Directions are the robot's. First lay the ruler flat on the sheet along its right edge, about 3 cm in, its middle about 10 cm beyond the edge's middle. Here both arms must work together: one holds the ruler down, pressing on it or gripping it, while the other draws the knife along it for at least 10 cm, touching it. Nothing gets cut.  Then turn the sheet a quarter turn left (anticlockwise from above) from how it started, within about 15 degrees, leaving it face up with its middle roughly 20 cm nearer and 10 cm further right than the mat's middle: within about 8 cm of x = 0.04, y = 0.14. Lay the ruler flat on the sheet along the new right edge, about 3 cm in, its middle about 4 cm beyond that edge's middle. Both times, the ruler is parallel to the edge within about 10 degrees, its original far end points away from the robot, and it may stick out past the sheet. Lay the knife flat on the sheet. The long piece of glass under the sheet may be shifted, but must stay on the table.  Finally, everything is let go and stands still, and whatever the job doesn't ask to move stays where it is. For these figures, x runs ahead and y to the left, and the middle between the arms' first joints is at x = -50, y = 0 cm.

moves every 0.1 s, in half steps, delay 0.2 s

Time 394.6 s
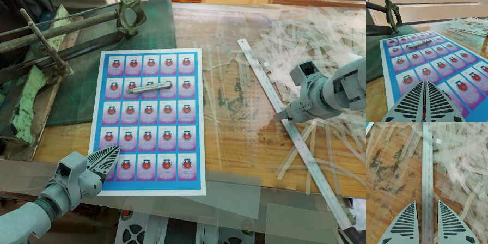C567 R567698337490596525594500535051e597591245 L446698312539559570587500452003e368619184

R505516491
R505516493
R505516493
R505516491
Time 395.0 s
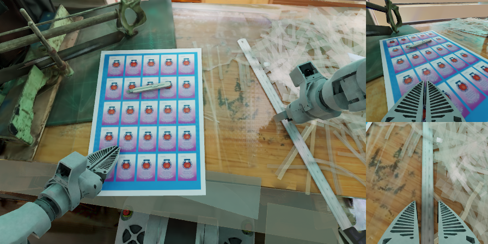C567 R567699337490596525594500535051e597591245 L446698312539559570587500452003e368619184

R505516491
R500500500500500500500
hold
R502500498
hold
R502502498500500500460
R502502498500500500460
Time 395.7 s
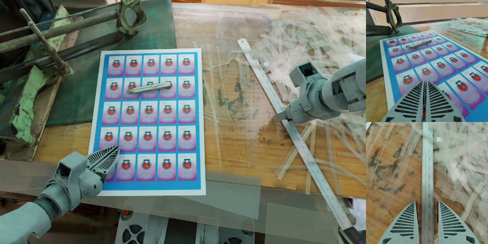C567 R567700337490596525593500535051e596592245 L446698312539559570587500452003e368619184

R500502498500500500467
R500502498500500500473
R500502498500500500473
R502502500500500500473
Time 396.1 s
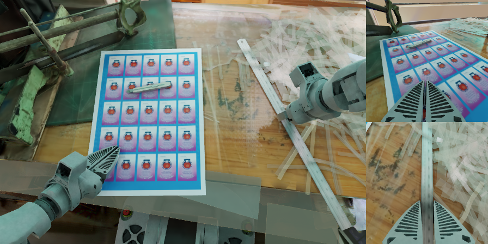C567 R567699337490596525593500536028e597591245 L446698312539559570587500452003e368619184

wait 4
R492470501
R486440502500502498490
R459446513500506500490
R438472521502510500490
R426490519500510500490
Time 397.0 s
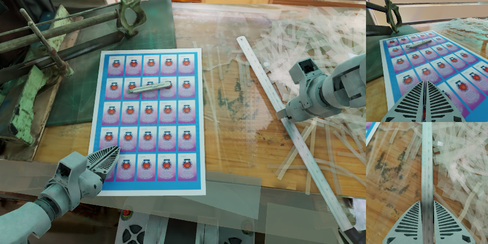C567 R565694336491596525594501534028e596590246 L446698312539559570587500452003e368619184

R425498517500510500490
R424498521500510500490
R422500521500510500490
R447498514
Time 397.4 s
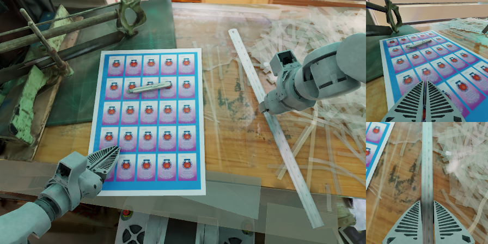C567 R552692340493597525596500526028e591590252 L446698312539559570587500452003e368619184

R447498512502506500490
R437498515502510500490
R420498519500510502490
R447498514
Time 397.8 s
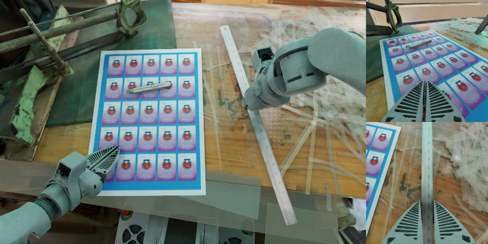C567 R541692342495596526598500521028e585592256 L446698312539559570587500452003e368619184

R447498512500506502490
R437500515500510500490
R419498517500510500490
R445498512
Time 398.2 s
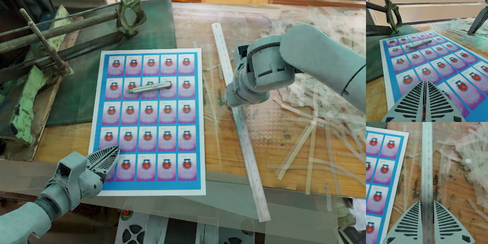C567 R530692345496597526599500515028e579594261 L446698312539559570587500452003e368619184

R445498510502506502490
R437498513500510502490
R427500514500508502490e449488526
R445498512500506500490e460478523
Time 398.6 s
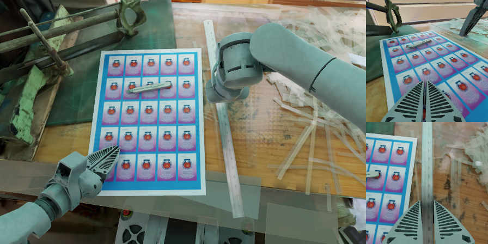C567 R517692348498596526600500508028e569595265 L446698312539559570587500452003e368619184

R457494515
R461496514502504502490
R467506508500504500490
R472508503500504500490e475486511
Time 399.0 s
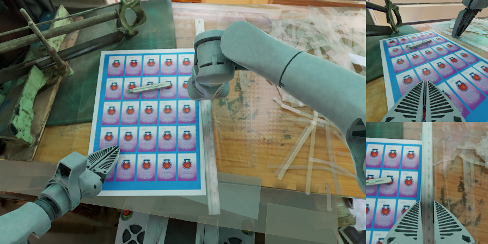C567 R508693350499596527600500505028e562593268 L446698312539559570587500452003e368619184

R476508501e481478510
R479494510502502500490
R481492510
R486498504500502500490
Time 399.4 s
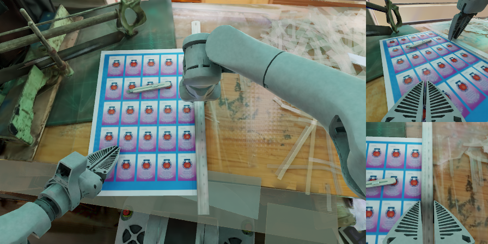C567 R504695350499596526600500502028e558592270 L446698312539559570587500452003e368619184

R488502501e489482507
R488502501e489478507
R485492510502502502490
R489492507
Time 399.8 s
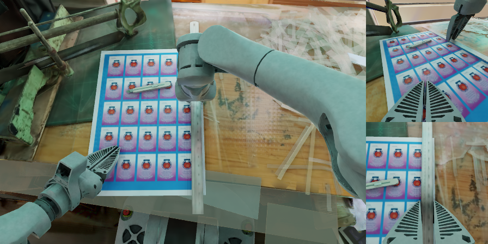C567 R502696350500597526600500501028e555591271 L446698312539559570587500452003e368619184

R496498500
hold
hold
R498502498
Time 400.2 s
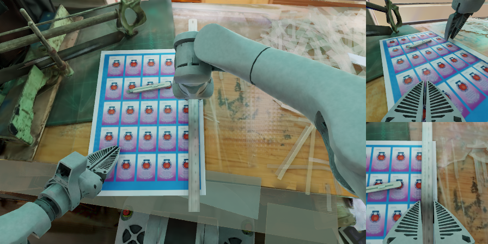C567 R500695352499596527600501500028e554589271 L446698312539559570587500452003e368619184

R498506498
R500508496
R500512496e492490503
R500512496e491488505
R494500505500500500490
R496500502
hold
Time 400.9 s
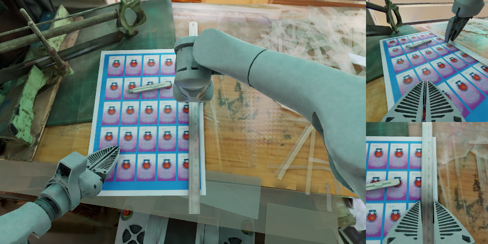C567 R500698351500596526600500500028e554588272 L446698312539559570587500452003e368619184

R498502496500498500525
R498502496500498500525
R500502498500500500524
R502500500500500498506
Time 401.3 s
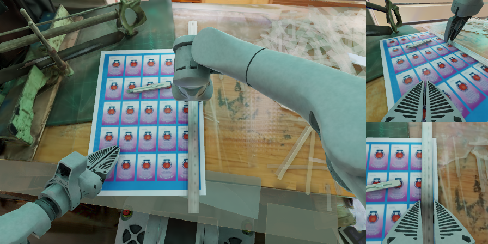C567 R500698351499596526600500500046e553588272 L446698312539559570587500452003e368619184

hold
hold
hold
R502474498 L498486500
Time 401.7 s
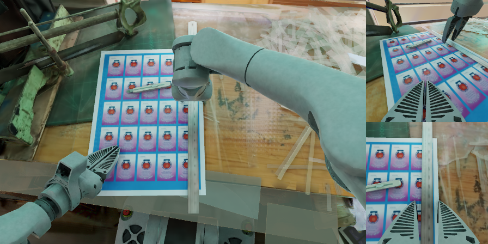C567 R500698351500596527600500500051e553588272 L446698312539559570587500452003e368618184

R500448498 L498470500
R512426503500498502500 L504456500498498500506
R525418503500496502500 L508454497496500500506
R553418502502492502495 L508446499494500501518
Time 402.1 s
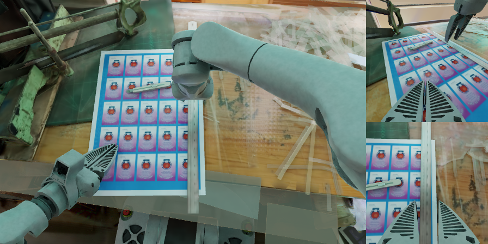C567 R501691350500597525600500501051e557583272 L444694312537560570588501453005e368618184

R568420500502490502495 L506438501492500503516e505514511
R581420501502488500493e568434478 L506434501493502505528
R582422499502488500500e562436475 L507432505491502505521
R551448504502494500500 L507456505494502503511
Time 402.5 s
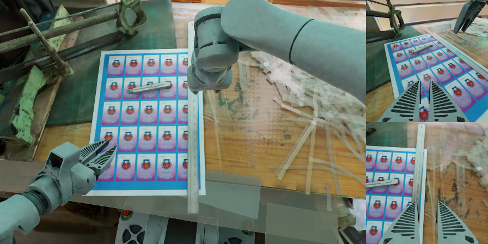C567 R511678349498597525600500507045e566575270 L445685311536565567588500453025e368619185

R519476506 L507474509
R500494502 L507490505
R500496502 L506492501
L506494501
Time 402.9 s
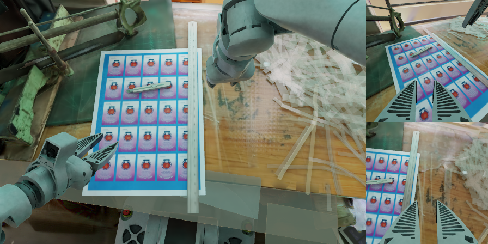C567 R520671349498597526599500510043e572568268 L445679312534568564588501452040e370623190

L506494499
L504496502
hold
hold
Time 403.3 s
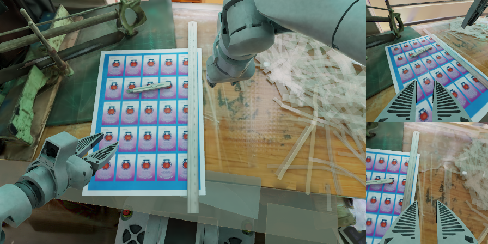C567 R520670349498597526599500510043e572568268 L445678312535568564588500452040e370623190

hold
hold
hold
hold
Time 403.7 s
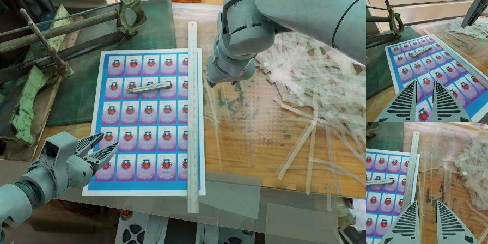C567 R520670349498597526599500510043e572568268 L445678312535568564588500452040e370623190

hold
hold
hold
hold
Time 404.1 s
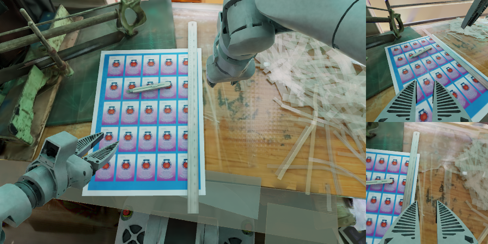C567 R520670349498597526599500510043e572568268 L445678312535568564588500452040e370623190

hold
hold
hold
hold
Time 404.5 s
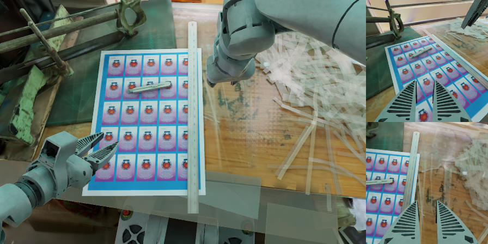C567 R520670349498597526599500510043e572568268 L445678312535568565588500452040e370623190

done
